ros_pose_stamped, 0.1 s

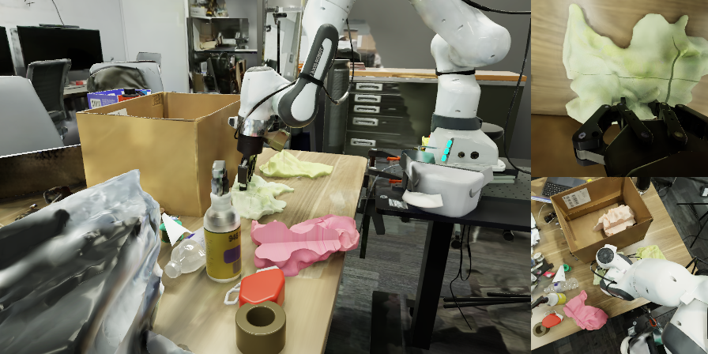R 571 264 40, 13 1 -99, -11 99 0, 39. Camera 204 1222 456, 28 -89 -35, -95 -30 0
pose: {position: {x: 0.5706, y: 0.2636, z: 0.0401}, orientation: {x: -0.056, y: 0.996, z: 0.003, w: 0.065}}
gripper: {position: 0.0389}

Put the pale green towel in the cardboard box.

pose: {position: {x: 0.5508, y: 0.2615, z: 0.1104}, orientation: {x: -0.054, y: 0.996, z: 0.003, w: 0.064}}
gripper: {position: 0.0001}
